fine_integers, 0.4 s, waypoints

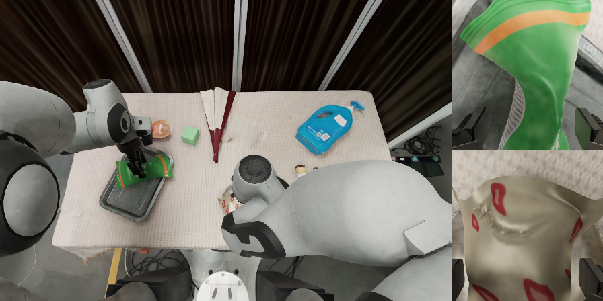R 328 -70 34, 0 0 -100, -87 -49 0, 85. L 427 287 44, -36 -11 -93, -89 -24 38, 66. Camera 161 -16 842, 39 1 -92, 4 -100 0
32794,-6984,3409,-27128,15800,-52,8492,42689,28740,4361,22352,-17016,-3160,6579

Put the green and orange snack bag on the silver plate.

32831,-6974,3382,-27126,15802,-54,4500,42563,28724,4397,22320,-16988,-3200,4303
